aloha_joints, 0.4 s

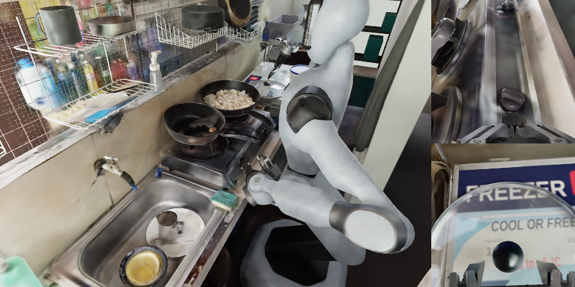R joints -98 -40 -16 61 125 -9 -56, 388 -755 337, 41 0 -91, -1 -100 0, 64. L joints 128 -49 -46 -137 36 -27 19, 212 91 249, 47 -77 -44, -65 3 -76, 0. Camera -82 953 998, 37 -73 -57, -89 -46 0
[2.228, -0.857, -0.805, -2.395, 0.626, -0.475, 0.338, 0.00, -1.707, -0.703, -0.275, 1.056, 2.182, -0.159, -0.978, 0.71]

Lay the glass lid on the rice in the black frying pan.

[2.228, -0.857, -0.805, -2.395, 0.626, -0.475, 0.338, 0.00, -1.723, -0.696, -0.257, 1.059, 2.187, -0.152, -0.959, 0.72]
